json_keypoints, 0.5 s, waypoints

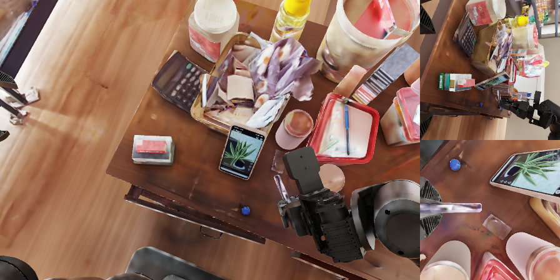R 329 -151 87, 18 17 -97, 66 -75 -1, 13. L 291 418 205, 32 -88 -34, -94 -35 0, 94. Camera 195 -18 851, 26 10 -96, 36 -93 0
{"right": {"points": [307.3, -172.0, 203.1, 317.7, -138.8, 87.1, 339.7, -163.6, 86.7]}, "left": {"points": [251.7, 524.3, 245.5, 236.9, 398.6, 204.7, 344.3, 438.1, 204.4]}}

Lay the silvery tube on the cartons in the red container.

{"right": {"points": [373.3, -176.7, 276.2, 392.0, -148.5, 160.3, 406.7, -171.1, 160.3]}, "left": {"points": [251.7, 524.2, 245.5, 236.8, 398.6, 204.6, 344.2, 438.0, 204.4]}}
